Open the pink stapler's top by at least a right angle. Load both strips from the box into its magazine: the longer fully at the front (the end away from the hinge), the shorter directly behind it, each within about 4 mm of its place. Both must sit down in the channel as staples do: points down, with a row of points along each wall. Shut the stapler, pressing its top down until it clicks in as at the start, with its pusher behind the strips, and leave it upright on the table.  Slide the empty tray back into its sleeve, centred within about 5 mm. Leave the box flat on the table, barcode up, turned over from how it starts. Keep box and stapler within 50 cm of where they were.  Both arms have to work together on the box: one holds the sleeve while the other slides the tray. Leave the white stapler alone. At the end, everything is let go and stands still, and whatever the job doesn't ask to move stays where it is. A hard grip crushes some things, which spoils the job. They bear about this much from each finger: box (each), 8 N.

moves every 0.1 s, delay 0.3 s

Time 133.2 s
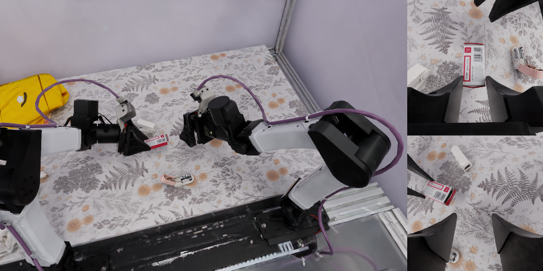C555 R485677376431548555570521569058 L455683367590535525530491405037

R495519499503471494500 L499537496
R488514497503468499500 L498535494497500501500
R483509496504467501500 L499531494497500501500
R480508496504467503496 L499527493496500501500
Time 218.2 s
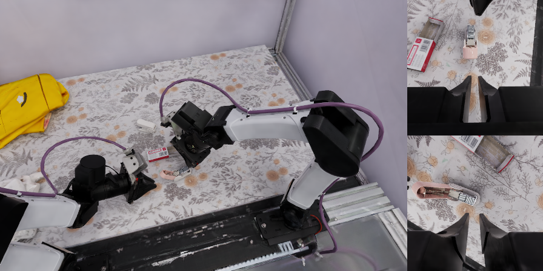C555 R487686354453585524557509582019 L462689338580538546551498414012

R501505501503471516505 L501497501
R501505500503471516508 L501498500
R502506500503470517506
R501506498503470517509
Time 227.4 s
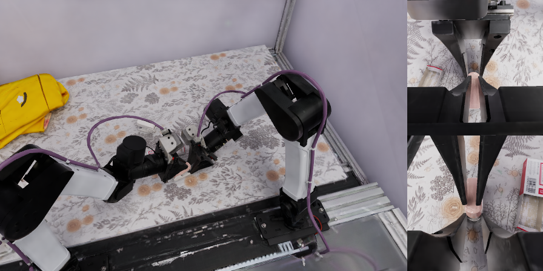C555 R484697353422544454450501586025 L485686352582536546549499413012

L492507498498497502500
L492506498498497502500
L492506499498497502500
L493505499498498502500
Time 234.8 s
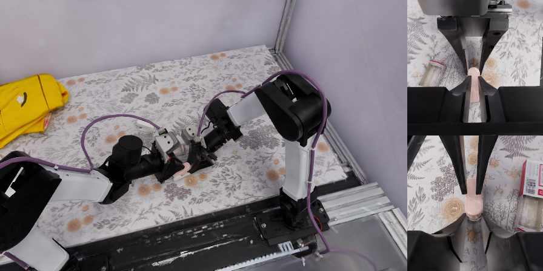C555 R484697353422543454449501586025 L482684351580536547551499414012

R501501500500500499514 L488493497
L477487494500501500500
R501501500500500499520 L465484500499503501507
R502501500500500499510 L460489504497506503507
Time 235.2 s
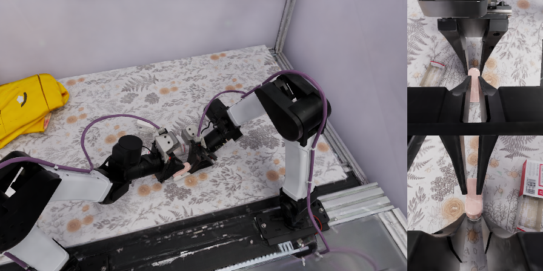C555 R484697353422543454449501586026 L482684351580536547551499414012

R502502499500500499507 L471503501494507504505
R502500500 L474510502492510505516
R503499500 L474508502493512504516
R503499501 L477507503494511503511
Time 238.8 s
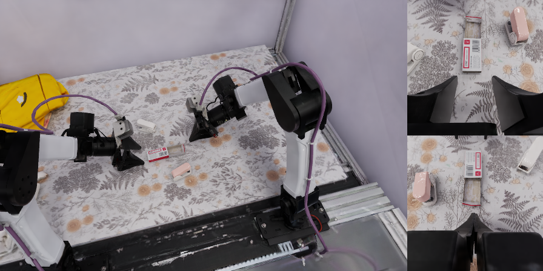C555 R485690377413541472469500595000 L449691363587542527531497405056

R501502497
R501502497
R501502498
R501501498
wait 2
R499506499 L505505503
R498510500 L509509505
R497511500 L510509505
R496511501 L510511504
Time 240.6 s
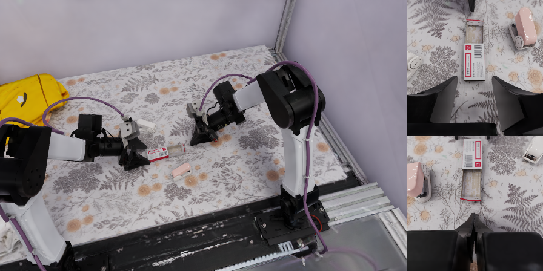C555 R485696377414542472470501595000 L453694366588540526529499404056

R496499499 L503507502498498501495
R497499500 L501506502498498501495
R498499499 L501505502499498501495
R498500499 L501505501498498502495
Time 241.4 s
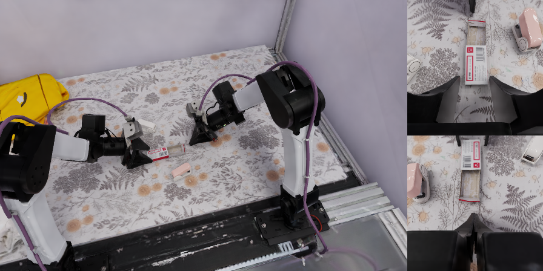C555 R484696377413542472470501595000 L455696367587541527530499405048

L499501500500499500495
L499500499500500500495
L500500499500500500495
L500501498500500500495
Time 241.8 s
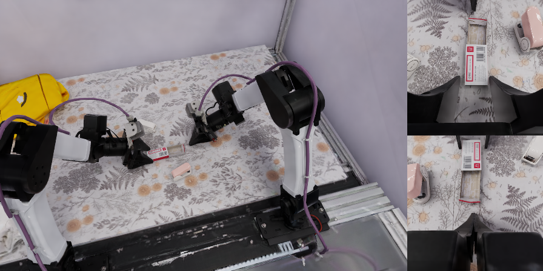C555 R484696377413542472470501595000 L455697367586542527531498405046

L500501498500500500495
L500501498500500500495
L500501498500500500495
L500501498
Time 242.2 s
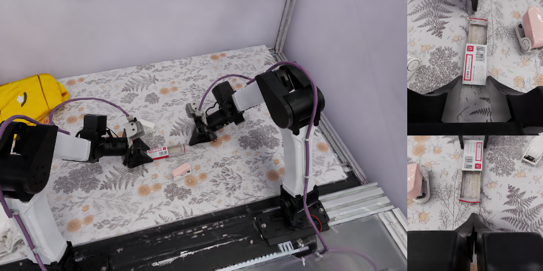C555 R484696377413542472470501595000 L455697367586542528531499405039

L500501498
L500501497499500500508
L500501497
L500501498
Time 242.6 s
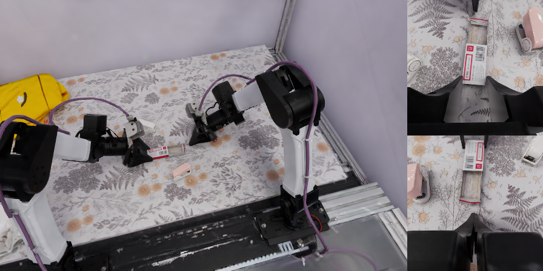C555 R484696377413542472470501595000 L455697368586542528531499405038

L500501498
L500501498
L500501498
L500501498
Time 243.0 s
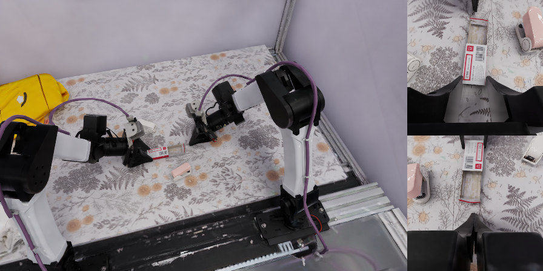C555 R484696377413542472470501595000 L455697367586542528531499405038

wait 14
R497500497500502500500
R495501494500504500500
R491502491500506500500
R489501489500506500500
R485498492501506499500
R482498494501504499500
R481498495501504498500
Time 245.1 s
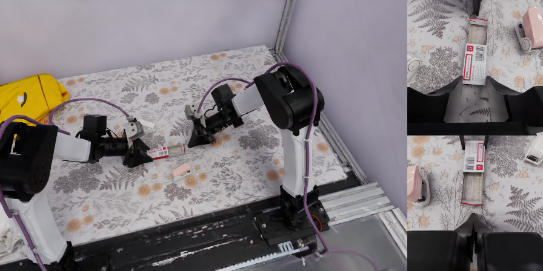C555 R482697375412541474472501596000 L455697367586542528531499405038

R481498496501503499500
R488498498501503499500
R489498499500503500500
R490499500500503500500
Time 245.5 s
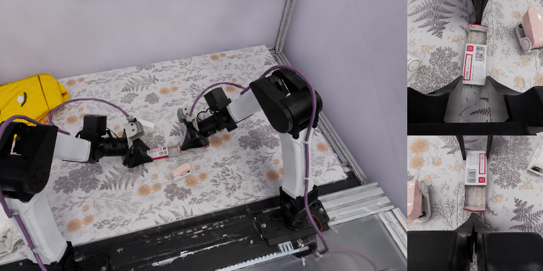C555 R476697372413542475473501596000 L455697367586542528531499405038

R489499499
R491500499
R491501500
R491501500
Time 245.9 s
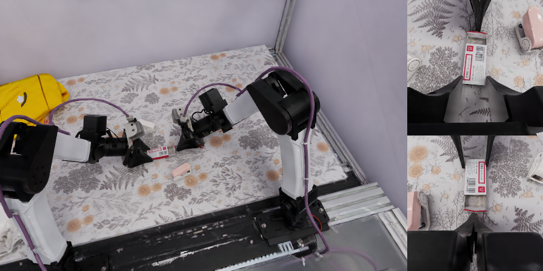C555 R473697372412542476474501597000 L455697367586542528531499405038

R492501501
R491499501
R491498502
R492498503
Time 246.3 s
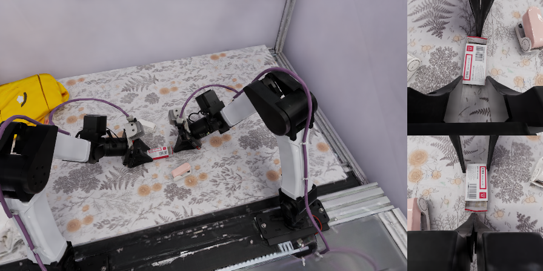C555 R471697370412542476474502597000 L455697367586542528531499405038

R493498503
R495498504
R496498505
R496498505
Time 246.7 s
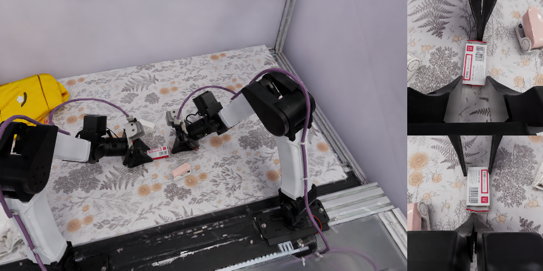C555 R470697370413542476475503597000 L455697367586542528531499405038

R496498504
R497498504
R497498503
R498498502
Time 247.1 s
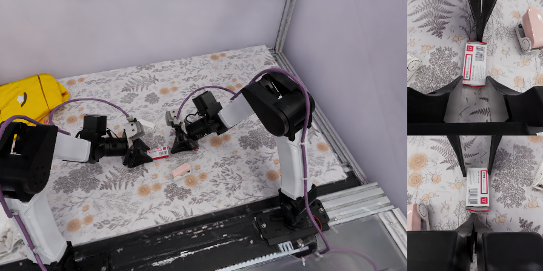C555 R469697370412542477475502597000 L455697367586542528531499405038

R499498502
hold
hold
hold
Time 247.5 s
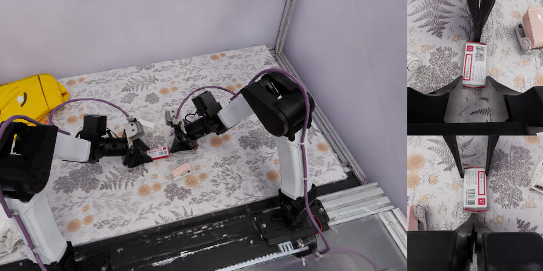C555 R469697371412542478476501597000 L455697367586542528531499405038

hold
hold
R505497501 L500500500500500500516
R510493502 L500500500500500500516
R514484502500500500511 L500499501501500500516
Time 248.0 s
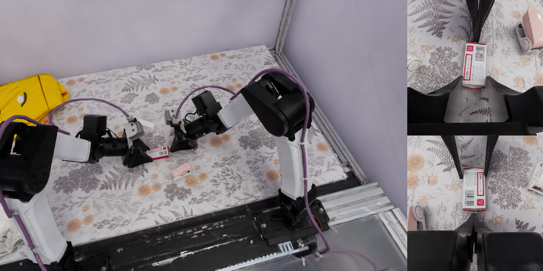C555 R469697371412542478476501597000 L455697367586542528531499405038

R517475502500499500511 L498498506503499500505
R520463504501499501524 L493491505
R520455504501499502516 L488484504
R520453502500498502526 L481471502
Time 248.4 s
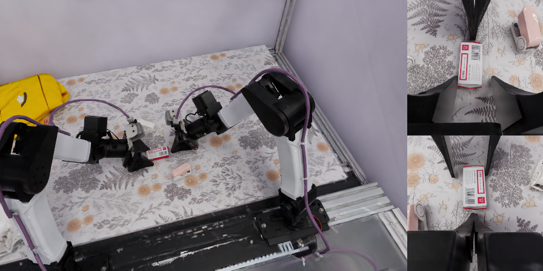C555 R471697371413543478477502597010 L455697365587542526530496405056

R521455498499497501516 L476460501504500500500
R517469495498497501511 L476456505506500500500
R513482491497497501500 L482458508507502499500
R509493489497497501500 L490465507507503497500
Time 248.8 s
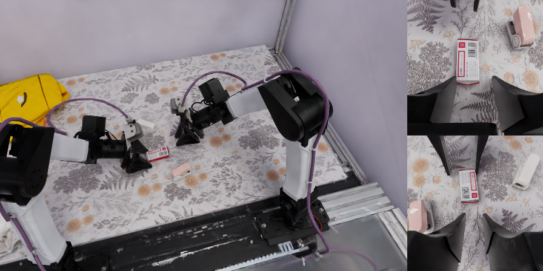C555 R475684375412543481478499598039 L452695363586545525532492406056

R507495491497497501500 L493471505506503497500
R506494493498498501500 L494473506506503496500
R505494493498498502500 L494470510508503496500
R504493495 L495468513510502496500
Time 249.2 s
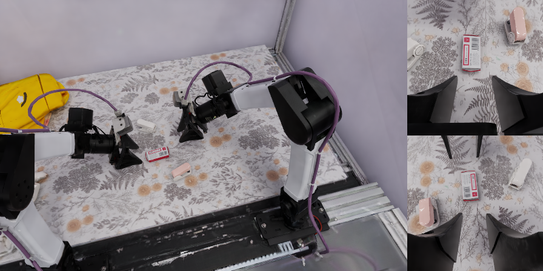C555 R477681375412544480477500597040 L447689362585547526533492406056

R503494497 L495468513510502496500
R502497497 L496468512510502496500
R502501498 L497471513510502496500
R501503498 L498474514510502496500
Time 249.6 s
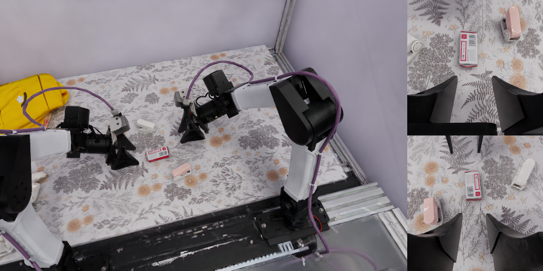C555 R477679374412542478476501597040 L445687361585547525533491406056

R502504498 L499476514510502496500
R501504499 L499476515510502496500
R501504499 L499476515510502496500
R501503500 L499476516511502496500
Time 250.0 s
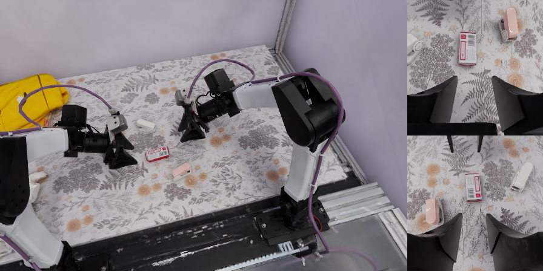C555 R478679373412541477475500597040 L445686360585547524532490406056

R500502500 L499479514510502496500
L500485508507502497500
L501492505504501499500
L501497503
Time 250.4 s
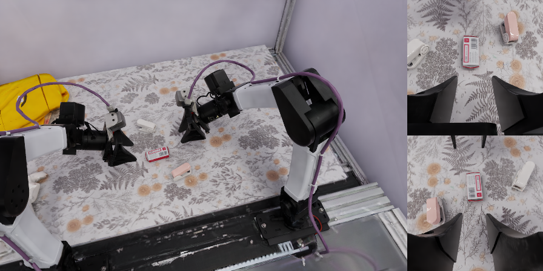C555 R478679373412541477475501597040 L444681363586544526531494405056

hold
hold
hold
hold
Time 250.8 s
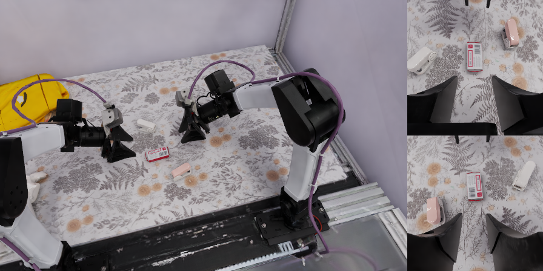C555 R478679373412541477475501597040 L445679364587542527530497405056

hold
hold
hold
hold
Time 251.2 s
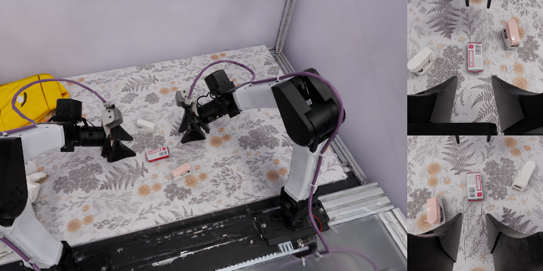C555 R478679373412541477475501597040 L445679364587541527530498405056

hold
hold
hold
hold
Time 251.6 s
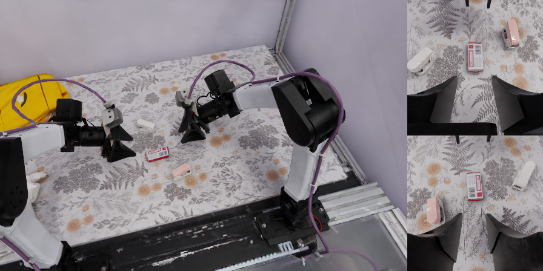C555 R478679373412541477475501597040 L445679364587541527530498405056

hold
hold
hold
hold
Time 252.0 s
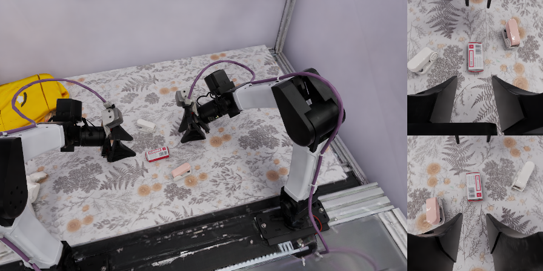C555 R478679373412541477475501597040 L445679364587542527530498405056

done
